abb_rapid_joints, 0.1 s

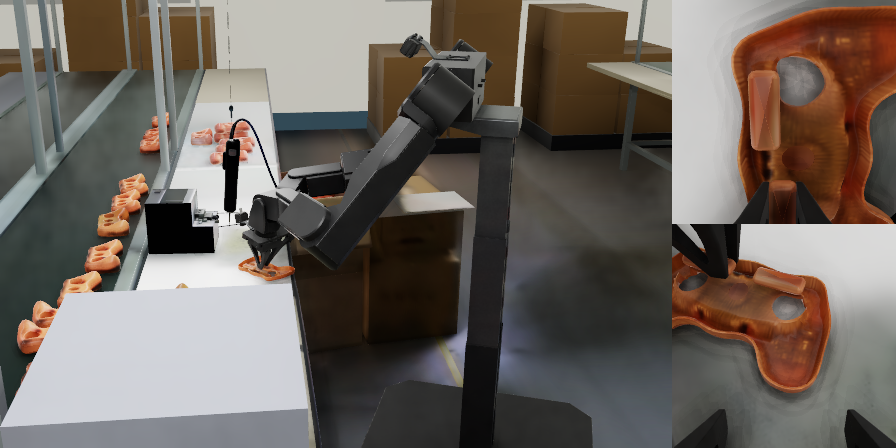R joints -34 10 33 -56 -11 62 20, 578 17 31, 9 81 -58, 99 -11 0, 56. L joints 36 -29 -60 90 46 23 -76, 545 134 32, 17 -9 -98, -45 -89 1, 12. Torso joints 60. Base. Camera -122 1827 797, 26 -90 -34, -96 -27 0
T_ROB_R: MoveAbsJ [-34.4,10.3,32.8,-56.0,-11.4,62.4,19.6], vmax, fine, tool0;
T_ROB_R: g_MoveTo 55.8;
T_ROB_L: MoveAbsJ [35.6,-28.7,-60.1,90.1,46.1,22.8,-75.6], vmax, fine, tool0;
T_ROB_L: g_MoveTo 12.5;
Set_torso [60.0];
Set_base [0.0,0.0,0.0];

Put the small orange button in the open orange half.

T_ROB_L: MoveAbsJ [35.6,-28.7,-60.1,90.1,46.1,22.8,-75.2], vmax, fine, tool0;
T_ROB_L: g_MoveTo 7.4;
Set_base [-0.2,-0.1,0.0];
